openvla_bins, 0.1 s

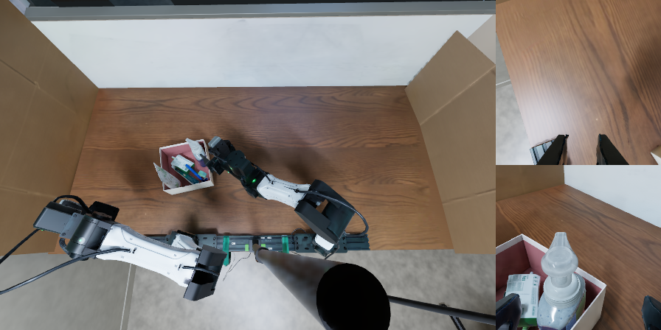R -142 -59 780, -74 -50 45, 64 -73 25, 70. L -440 160 622, -53 9 84, 32 -90 30, 19. Camera 907, 0 -32 -95

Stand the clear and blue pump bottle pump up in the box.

130 127 127 128 128 128 194 128 128 128 128 128 128 53
